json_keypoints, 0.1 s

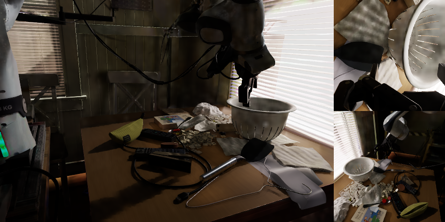R 729 -96 218, 49 31 -82, 70 42 58, 88. Camera 139 -663 383, 42 87 -28, 90 -43 2
{"arm": {"points": [670.3, -133.5, 315.6, 691.1, -118.7, 186.6, 766.5, -73.7, 248.8]}}

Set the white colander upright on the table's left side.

{"arm": {"points": [676.8, -135.3, 316.2, 700.8, -121.1, 187.7, 775.0, -76.4, 251.5]}}
